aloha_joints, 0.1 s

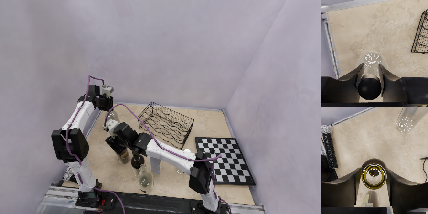R joints 66 117 109 -26 3 0, 234 218 227, 36 75 -56, 90 -43 0, 53. L joints 10 109 104 -41 14 14, 497 358 210, 68 -13 -72, -17 -98 1, 30. Camera -94 -27 873, 70 3 -72, 8 -100 3
[0.172, 1.909, 1.807, -0.715, 0.247, 0.241, 0.34, 1.160, 2.035, 1.906, -0.452, 0.056, 0.004, 0.61]

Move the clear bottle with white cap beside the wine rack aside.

[0.166, 1.938, 1.778, -0.689, 0.241, 0.240, 0.63, 1.156, 2.022, 1.922, -0.420, 0.055, -0.004, 0.13]
